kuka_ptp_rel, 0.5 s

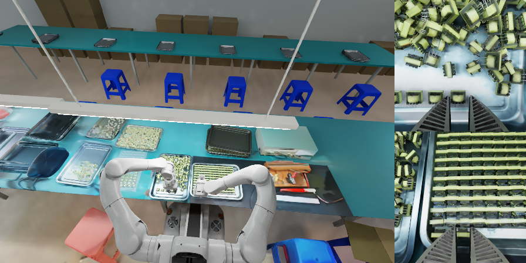R joints 28 -25 -131 -131 167 18 -57, 419 -30 35, 31 0 -95, 0 -100 0, 22. L joints -35 41 145 -111 -169 26 46, 414 182 16, 0 0 -100, 1 -100 0, 32. Camera -93 -12 1260, 68 3 -74, 7 -100 3

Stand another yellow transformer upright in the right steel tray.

R: PTP_REL {A1 0.52, A2 0.28, A3 -0.26, A4 0.55, A5 0.80, A6 -0.85, A7 0.68}
R: GRIP(37.4)
L: PTP_REL {A1 0.10, A2 0.37, A3 -0.17, A4 0.09, A5 0.16, A6 0.28, A7 0.10}
L: GRIP(17.1)
